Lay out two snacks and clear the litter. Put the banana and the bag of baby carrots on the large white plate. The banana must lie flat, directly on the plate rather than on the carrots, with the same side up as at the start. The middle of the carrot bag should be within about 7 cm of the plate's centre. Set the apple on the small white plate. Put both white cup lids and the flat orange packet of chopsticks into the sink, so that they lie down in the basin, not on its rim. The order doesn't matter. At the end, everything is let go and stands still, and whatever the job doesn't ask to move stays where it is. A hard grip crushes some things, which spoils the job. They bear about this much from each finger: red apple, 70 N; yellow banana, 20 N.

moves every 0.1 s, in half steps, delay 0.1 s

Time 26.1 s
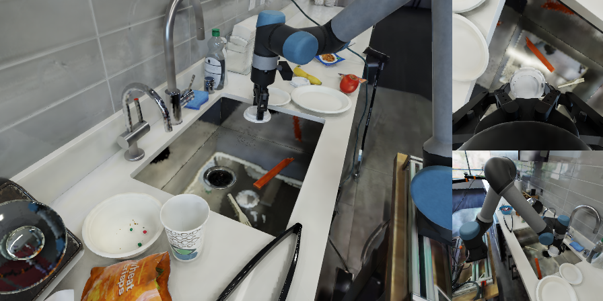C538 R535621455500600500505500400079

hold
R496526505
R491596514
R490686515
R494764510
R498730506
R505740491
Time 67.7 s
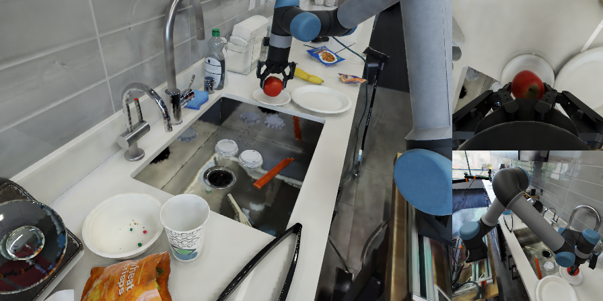C538 R553618498500600501600500504068

R501512496
R501508498
R501504498
hold
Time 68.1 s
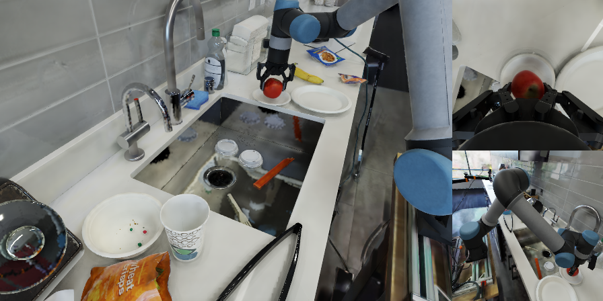C538 R553619498500600500600500504068

hold
hold
R500498500500500500516
R500498500500500500516
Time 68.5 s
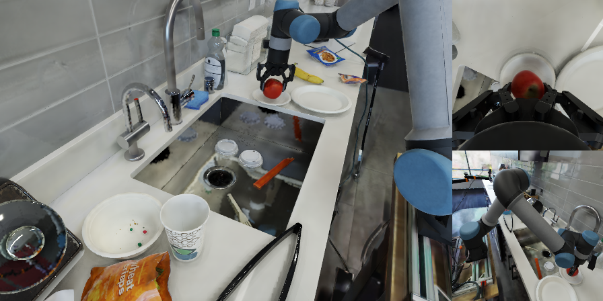C538 R553619498500600500600500504068

R500498500500500500516
R500498500500500500516
R500498500500500500512
hold
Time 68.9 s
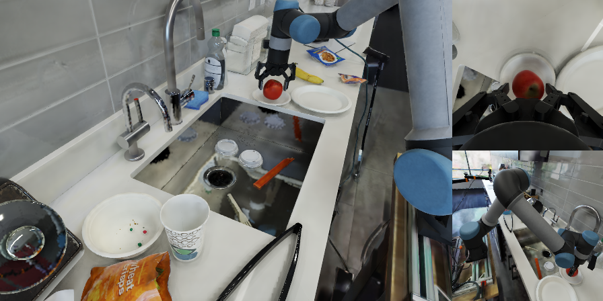C538 R553619498500600500600500504084

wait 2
R500462503
R499396504
R500362503
R499374504
R499406504
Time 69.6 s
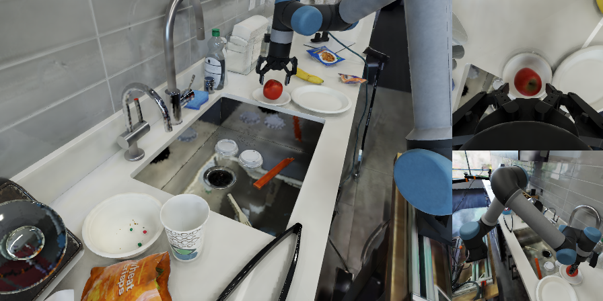C538 R553609497501600499600500504085

R498442506
R498466506
R498478509
R498484509
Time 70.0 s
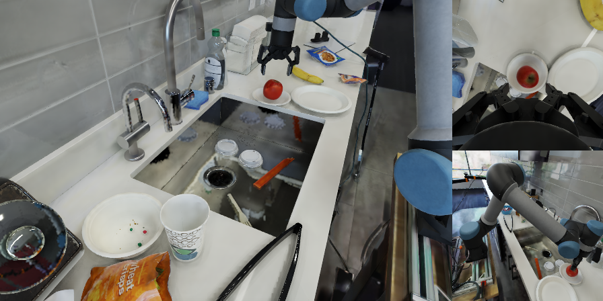C538 R553603497501600499600499504085

R498488509
R498492506
R499496504
hold
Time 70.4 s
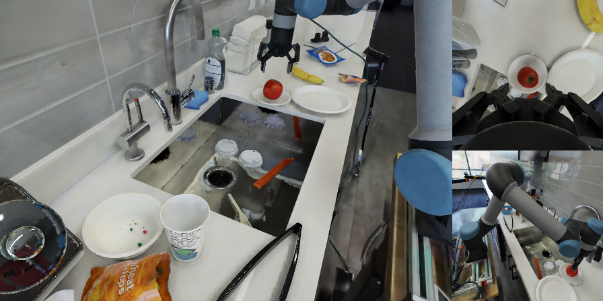C538 R553602498500600500600500504085

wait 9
R505504507500496500500
R514506530500490500500
R532510564500480500500
R553514605500470500500
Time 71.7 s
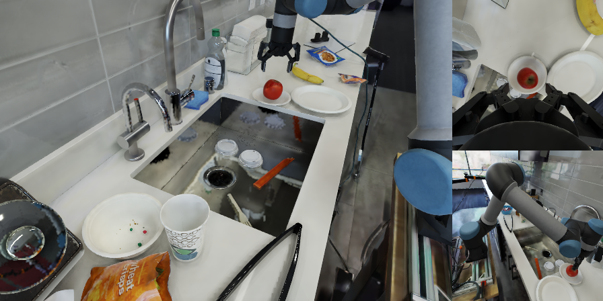C538 R554602500500600500600500507085

R579518642500460500500
R601524672500452500500
R625530690500444500500
R642534694500440500500
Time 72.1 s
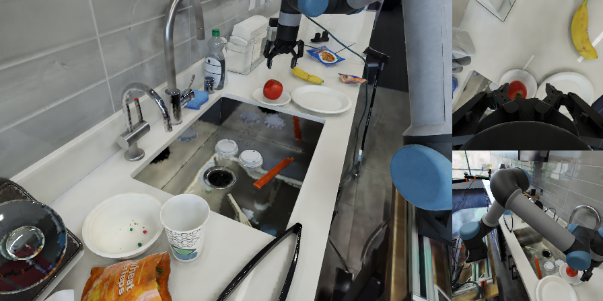C538 R563604517500600500597500524085

R655538689500440500500
R658540676500442500500
R650540653500446500500
R632536625500454500500
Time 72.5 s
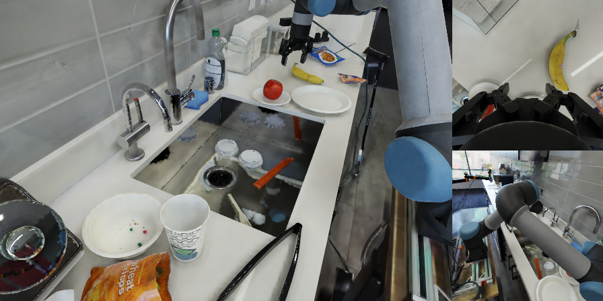C538 R582608539500600500588500547085

R601528591498466499500
R567520557498478499500
R540512534498488499500
R520508517500494500500
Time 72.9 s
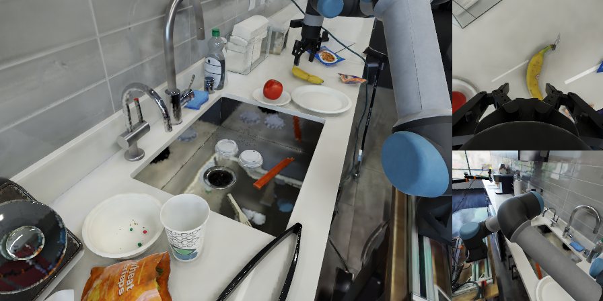C538 R593611550500600500581500559085

R509504508
R505504504
R503502503
hold
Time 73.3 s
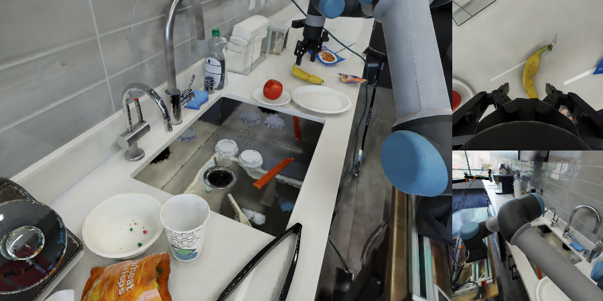C538 R594612550500600500580500559085

hold
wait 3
R499526504500504500500
R497576510500510500500
R497602513500512500500
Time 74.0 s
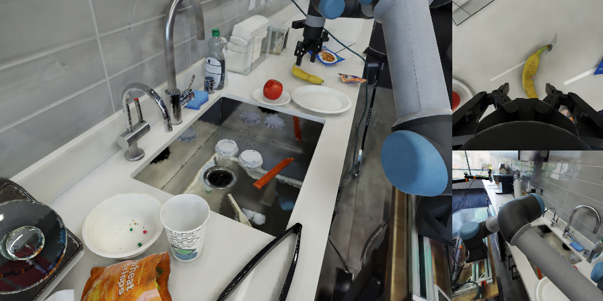C538 R595614551500600500581500559085

R497590510500512500500
R496566507500508500500
R497538503
R497520500
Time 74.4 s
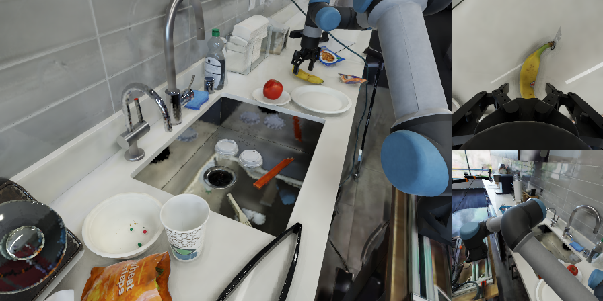C538 R594624553500600501583500555085

R498510499
R497506497
R497502497
hold
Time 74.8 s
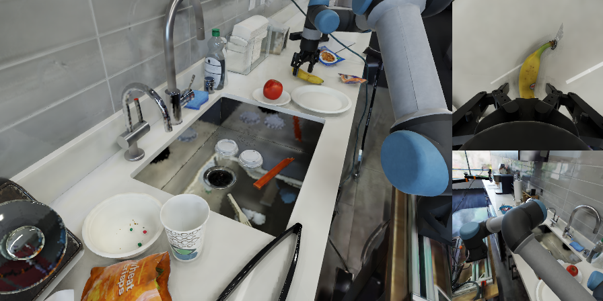C538 R594625553500600501584500555085

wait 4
R501502498497500500460
R501502498497500500460
R501502498497500500460
hold
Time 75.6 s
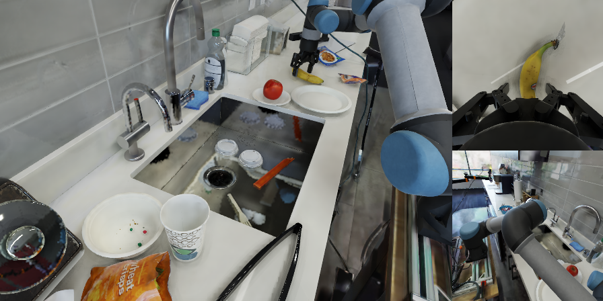C538 R594625552500600499584500555074

R502498504500500500461
R502496504503500500476
R502496504503500500490
R502496504503500500490
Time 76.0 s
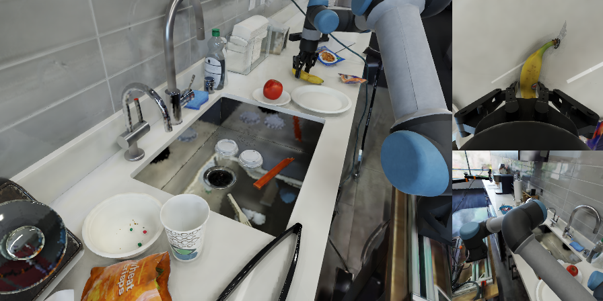C538 R594625552500600499584500555038

hold
hold
R501488498
R500476497
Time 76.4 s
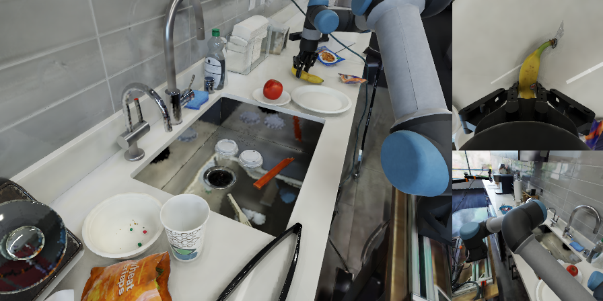C538 R594625553500600500584500555035

R500464497
R500456497
R500450497
R500446500
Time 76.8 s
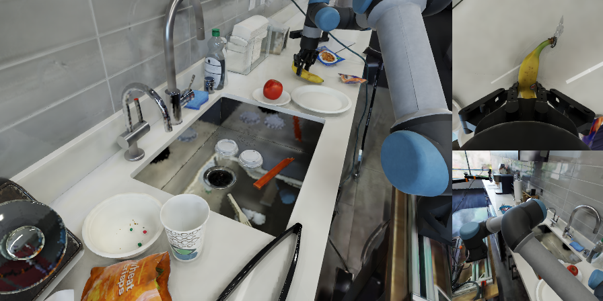C538 R594622552500600500584500555035

R500446500
R499456502
R500466503
R500476503
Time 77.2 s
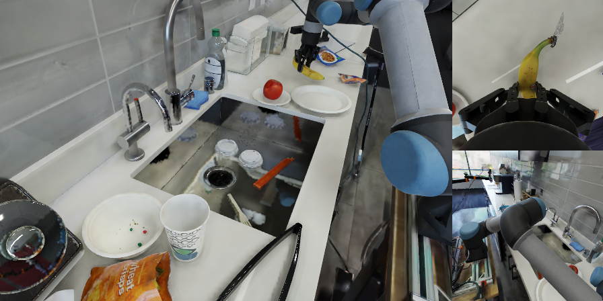C538 R594617552500600500584500555035

R499482504
R499484504
R499486504
R500490503
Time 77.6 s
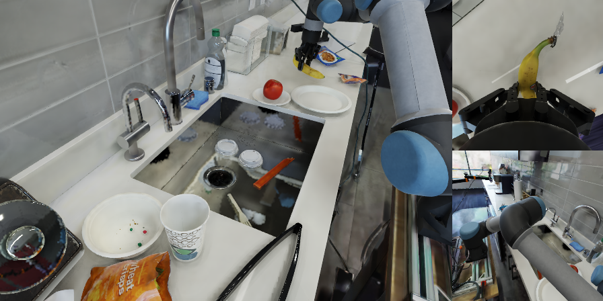C538 R594616552500600500584500555035

R499494502
hold
hold
hold
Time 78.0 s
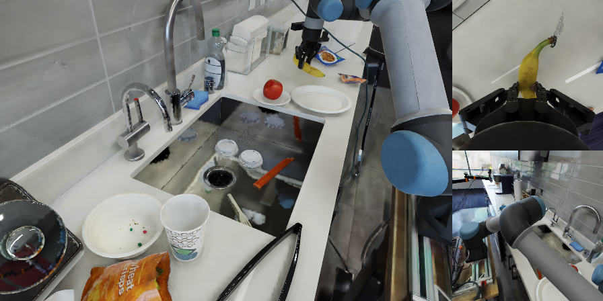C538 R594615552500600500584500555035

R500504500
R500504500
R500504500
R500504500
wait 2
R500504497500498500500
R502502491500494500500
R504500483500484500500
R509498468497474500500
R513494456497464500500
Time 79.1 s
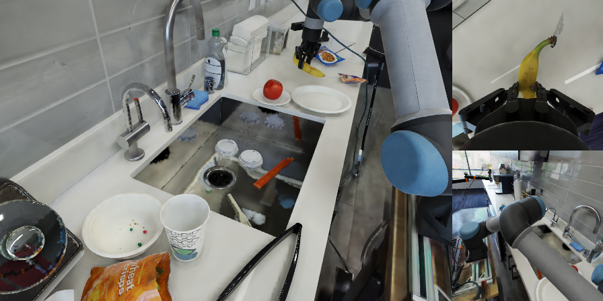C538 R594615552500600501581500558035

R518492442497454500500
R521490429498446499500
R523490414500436500500
R526490401500430500500
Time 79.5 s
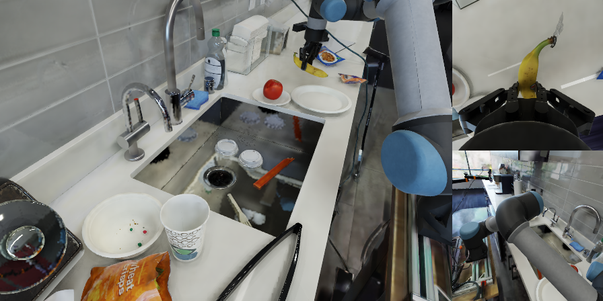C538 R596613545500600500568500573035

R528490390500422500500
R530492378499418502500
R529492367497414500500
R528494359497412500500
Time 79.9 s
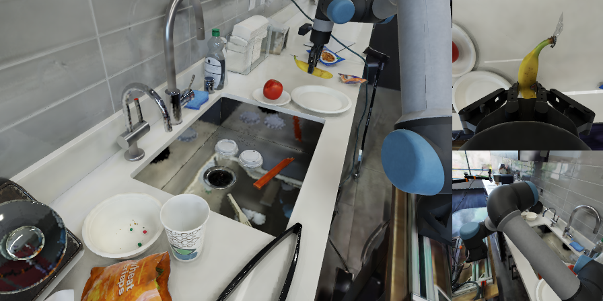C538 R599612533500600501541499591035

R527496353498412499500
R526500349498412499500
R524502348500414500500
R521506348500416500500
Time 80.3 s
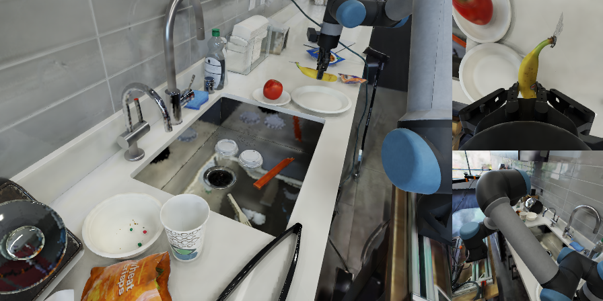C538 R602611516500600500505500600035

R522508351499420502500
R519510356497426500500
R516510367497432500500
R512510377497440500500
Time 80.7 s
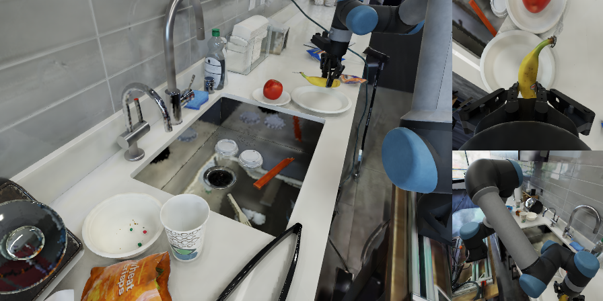C538 R605612500500600501473500596035

R510510393498448499500
R508510413500458500500
R507508433500470500500
R505506454499480502500
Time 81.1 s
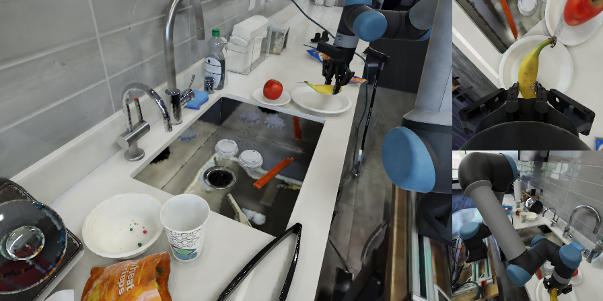C538 R606612489500600501453500588035

R503506469497490500500
R502504479
R502504486
R500504487
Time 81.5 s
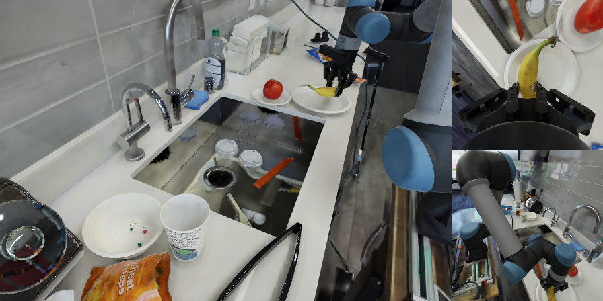C538 R606612486500600501449500586035

R502504488
R501504490
R502504491
R501502496
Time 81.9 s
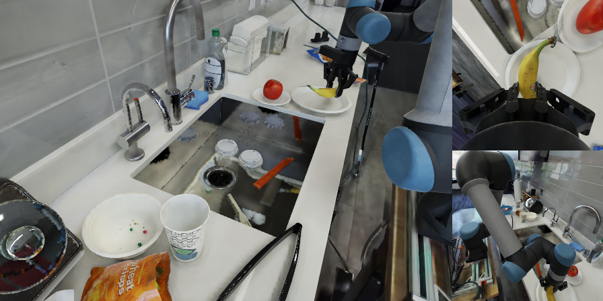C538 R606613485500600500449500586035

hold
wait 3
R500520503
R500558503
R499578502
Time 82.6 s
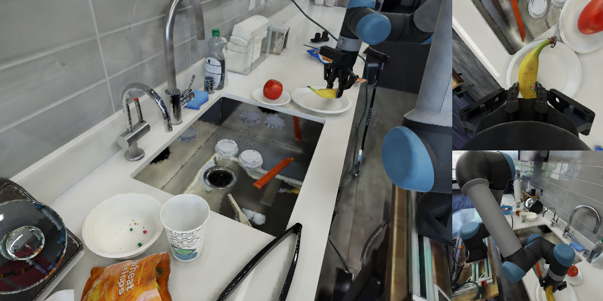C538 R606614485500600499449500586035

R500570500
R498552499
R498532499
R498518499
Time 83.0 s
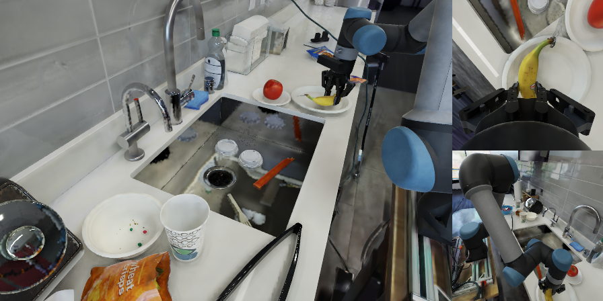C538 R606621485500600500449500586035

R498512499
R498508499
R498508499
R498504499
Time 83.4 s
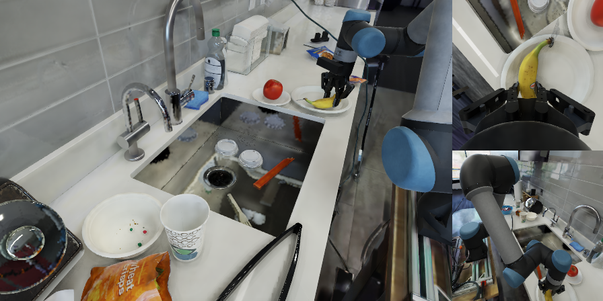C538 R606622485500600500449500586035

hold
hold
hold
hold
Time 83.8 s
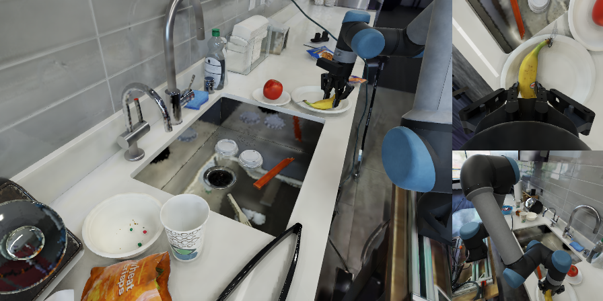C538 R606623485500600499449501586035

R500498500502500501513
R500498500502500501513
R502498501502500501513
R502498501500500500513
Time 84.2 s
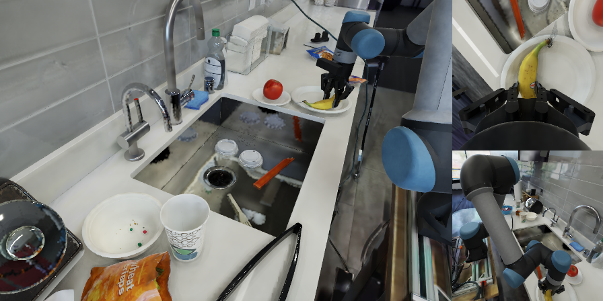C538 R606623485500600500449500586043

R502486501500500500505
R502474501
R502468501
R502460504501500498537
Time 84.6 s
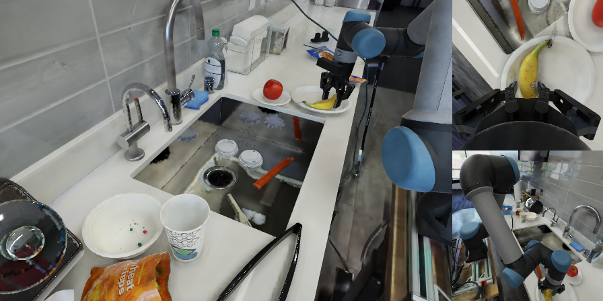C538 R606622484500600499449501586048

R500454506501500498537
R501448508503500500537
R501446508503500500537
R501456508503500500527
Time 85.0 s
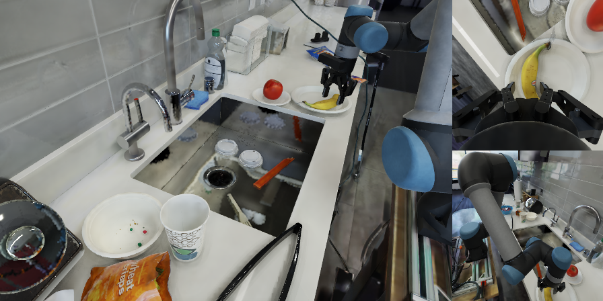C538 R606617483500600499449501586073

R499466510503500500512
R501476511
R501484511
R501488511
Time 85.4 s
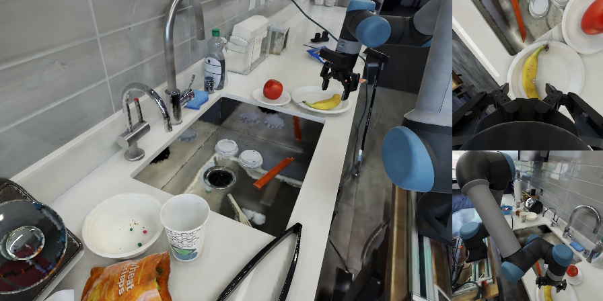C538 R606614483500600499449501586085

R501490511
R501492511
R501494508
R500496506
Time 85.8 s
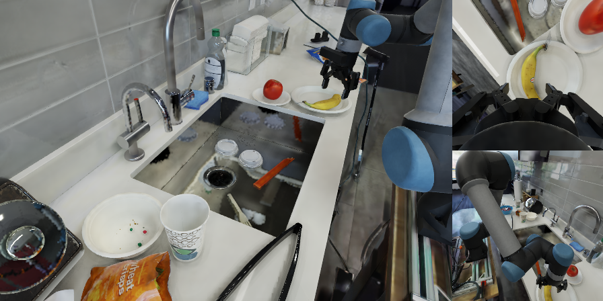C538 R606613485500600500449500586085

hold
hold
hold
hold
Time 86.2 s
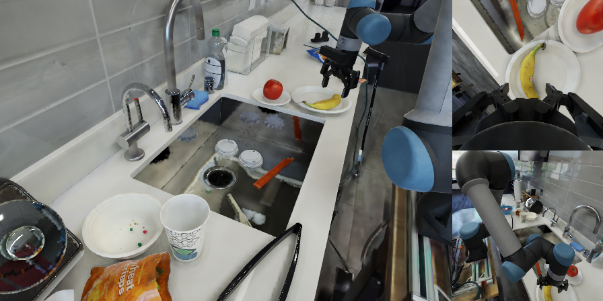C538 R606613485500600500449500586085

R500502497
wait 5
R504502508
R513498537500508500500
R528496581500516500500
R548492635500528500500
R569490682500538500500
R592490717500546500500
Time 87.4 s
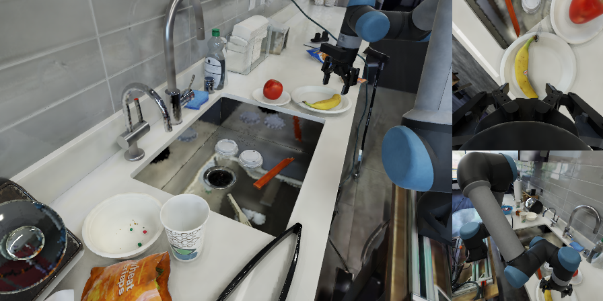C538 R610612496500600500456500590085

R611494738500552500500
R591498687500542500500
R601502685500544500500
R607506677499544502500
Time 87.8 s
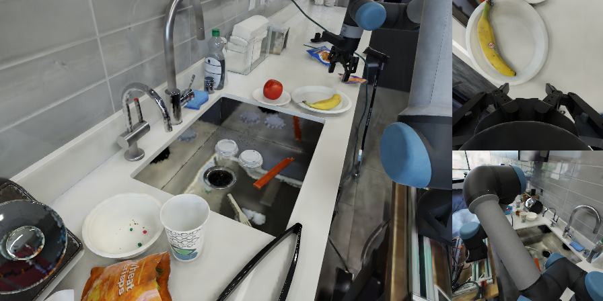C538 R621611521500600500474500597085

R615510676499546502500
R617512665500544500500
R605514639500540500500
R582512604500530500500
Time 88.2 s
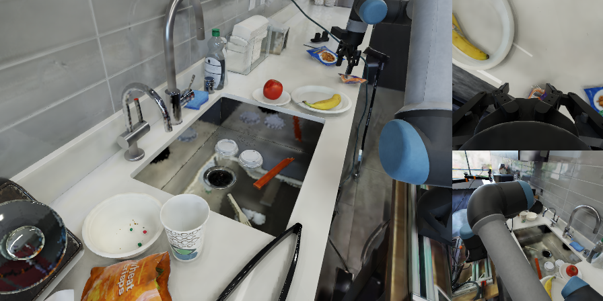C538 R635612541500600500492500600085

R555510568500520500500
R532508540500512500500
R518506523500506500500
R509506511
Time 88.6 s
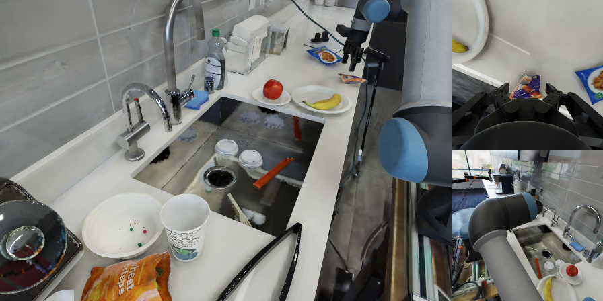C538 R641613549500600500500500600085

R505504507
R505504504
R503504503
hold
